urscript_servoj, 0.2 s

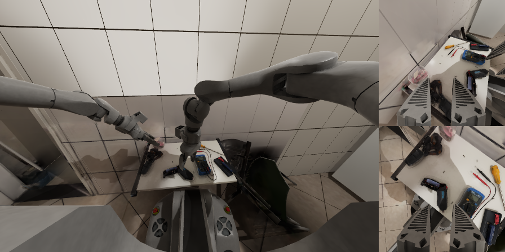R joints 16 -19 -111 -90 146 -55 -43, 201 29 113, 9 10 -99, 69 -72 -1, 70. L joints -35 63 144 -93 -75 17 -31, 346 232 154, 36 -50 -79, -82 -57 0, 71. Base. Camera -241 28 607, 86 -2 -50, -2 -100 1
servoj([0.2840, -0.3341, -1.9376, -1.5794, 2.5536, -0.9671, -0.7553]) # right
rq_move(106) # right
servoj([-0.6061, 1.1009, 2.5157, -1.6295, -1.3105, 0.2927, -0.5406]) # left
rq_move(103) # left
set_base([0.000, 0.000, 0.0000])

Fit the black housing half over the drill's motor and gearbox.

servoj([0.2867, -0.3378, -1.9376, -1.5846, 2.5537, -0.9673, -0.7564]) # right
rq_move(103) # right
rq_move(102) # left
set_base([0.000, 0.000, 0.0001])
